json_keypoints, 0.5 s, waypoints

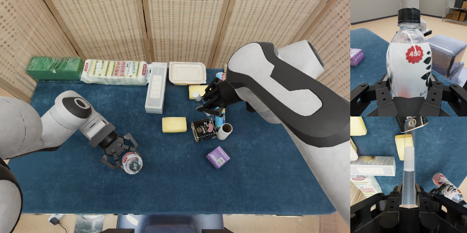R 511 -111 283, 5 59 -80, -100 7 -1, 20. L 341 131 135, -60 -69 -40, -75 66 -2, 55. Camera 222 -18 850, 39 -1 -92, 1 -100 2
{"right": {"points": [505.2, -182.5, 379.4, 531.1, -112.8, 283.1, 491.4, -109.9, 282.8]}, "left": {"points": [413.2, 213.6, 182.6, 312.7, 155.5, 134.3, 368.7, 105.7, 135.8]}}

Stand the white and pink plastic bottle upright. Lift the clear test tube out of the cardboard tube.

{"right": {"points": [515.0, -178.5, 375.9, 524.1, -110.0, 277.3, 504.1, -110.3, 277.2]}, "left": {"points": [424.9, 234.2, 122.9, 343.5, 144.3, 124.5, 372.3, 125.0, 124.5]}}
